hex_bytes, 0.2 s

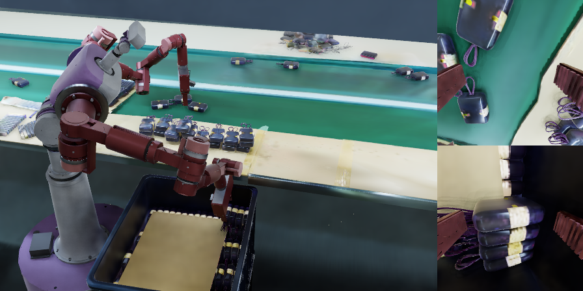R 33 1293 1439, 14 95 28, 22 -31 93, 92. L -163 1100 2011, 1 100 0, 13 0 -99, 92. Camera 1173, 0 56 83, 100 0 0

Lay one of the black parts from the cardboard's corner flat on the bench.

80B7D88B4800800800000800800800800800800000
